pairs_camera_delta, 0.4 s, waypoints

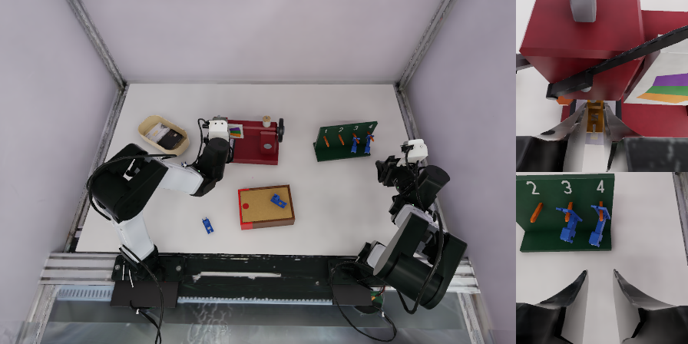R 389 -28 874, -11 -72 69, 99 -11 4, 24. L -119 -94 968, 4 -67 74, 100 2 -3, 14. Camera 874, -1 -48 -88

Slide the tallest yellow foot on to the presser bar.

R: rotation rx=+0.0 ry=-0.1 rz=+0.0 grip=-1 | L: position x=+0 y=-2 z=+3 rotation rx=-0.1 ry=-0.2 rz=+0.3 grip=-14
